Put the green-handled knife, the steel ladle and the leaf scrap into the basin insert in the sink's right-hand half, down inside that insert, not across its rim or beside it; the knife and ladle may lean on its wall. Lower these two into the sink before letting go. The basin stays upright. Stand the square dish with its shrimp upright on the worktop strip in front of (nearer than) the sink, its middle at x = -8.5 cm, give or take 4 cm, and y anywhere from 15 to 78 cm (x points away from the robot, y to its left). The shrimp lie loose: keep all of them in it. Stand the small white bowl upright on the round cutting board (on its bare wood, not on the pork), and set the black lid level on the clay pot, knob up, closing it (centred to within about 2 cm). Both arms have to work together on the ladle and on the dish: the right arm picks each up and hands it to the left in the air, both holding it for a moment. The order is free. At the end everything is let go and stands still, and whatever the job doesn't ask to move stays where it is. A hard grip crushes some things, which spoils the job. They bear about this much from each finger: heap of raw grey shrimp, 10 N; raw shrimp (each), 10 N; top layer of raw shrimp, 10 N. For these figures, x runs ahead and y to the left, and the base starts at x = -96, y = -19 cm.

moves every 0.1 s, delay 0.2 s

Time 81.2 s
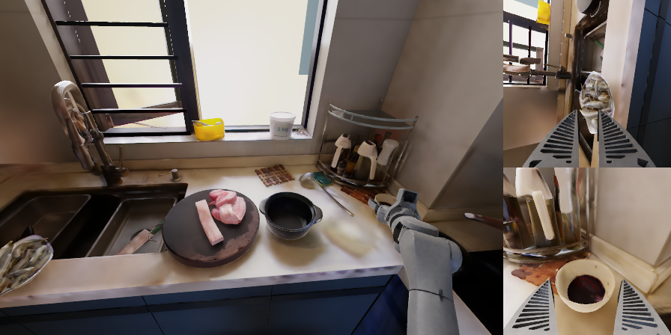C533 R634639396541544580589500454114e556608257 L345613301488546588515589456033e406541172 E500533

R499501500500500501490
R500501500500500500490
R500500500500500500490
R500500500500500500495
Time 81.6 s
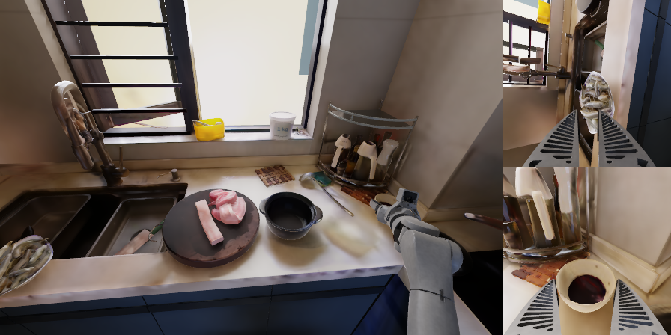C533 R634639396541544580589501454103e556608257 L345613301488546588515589456033e406541172 E500533

R500500500500500500495
R500500500500500500495
R500500500500500500505
R500497500
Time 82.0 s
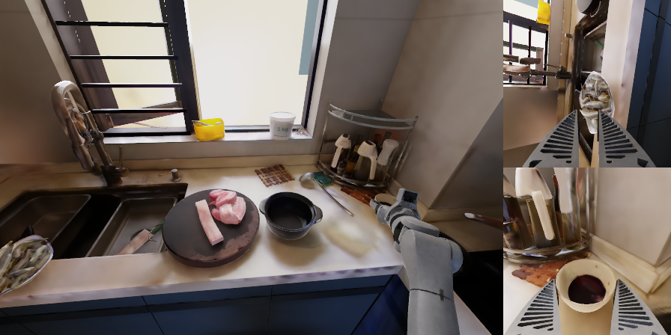C533 R634639396541544580589501454102e556607258 L345613301488546588515589456033e406541172 E500533

R500493500
R500487500
R500482501
R501481501
R501481501
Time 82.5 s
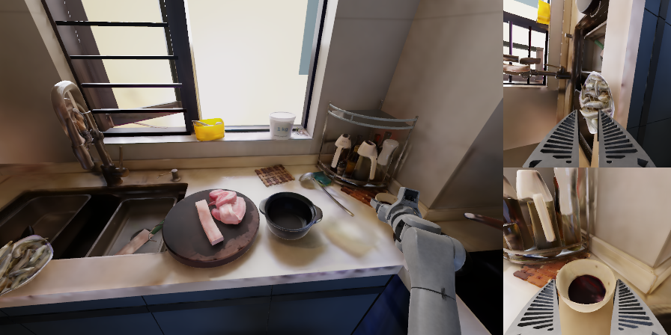C533 R634637395541545579589501454102e556607258 L345613301488546588515589456033e406541172 E500533

R500481502
R500481502
R500481502
R500481502
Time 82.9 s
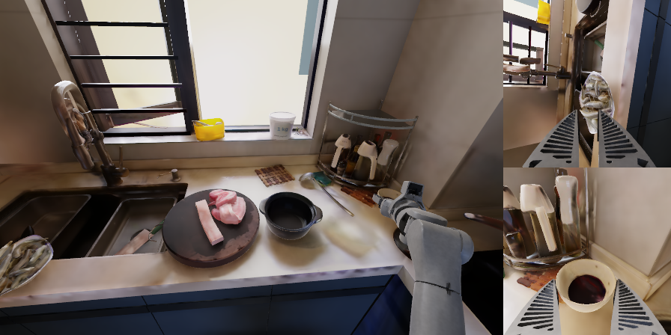C533 R634631395541545579589501454102e557607260 L345613301488546588515589456033e406541172 E500533

R500481502
R500481501
R500483501
R499489502
